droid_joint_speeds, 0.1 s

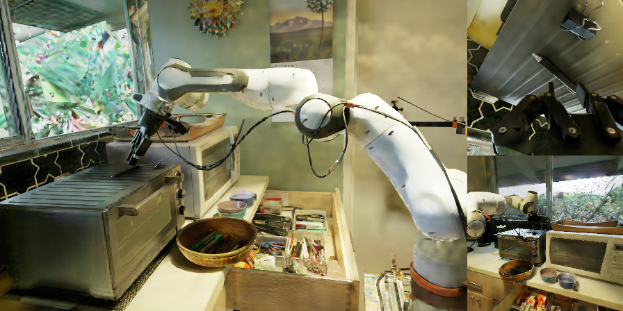R joints -17 43 21 -48 8 114 -56, 846 -10 525, 41 32 -85, -73 68 -10, 40. Camera 190 756 741, 36 -90 -22, -93 -36 -5

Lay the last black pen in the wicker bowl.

[0.03, 0.06, -0.02, 0.02, 0.00, 0.03, 0.00, 0.56]
